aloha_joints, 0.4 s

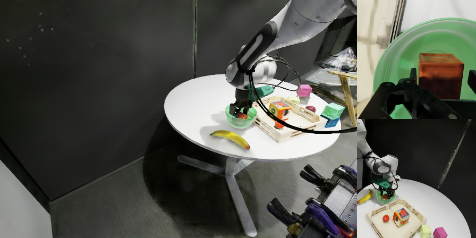R joints 8 44 -20 -103 22 141 -22, 626 -130 45, -3 -1 -100, 3 100 -1, 74. Camera 198 525 542, 69 -46 -56, -57 -82 -4
[0.139, 0.773, -0.357, -1.799, 0.380, 2.463, -0.380, 0.84]

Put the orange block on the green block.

[0.124, 0.783, -0.340, -1.798, 0.402, 2.495, -0.409, 0.84]
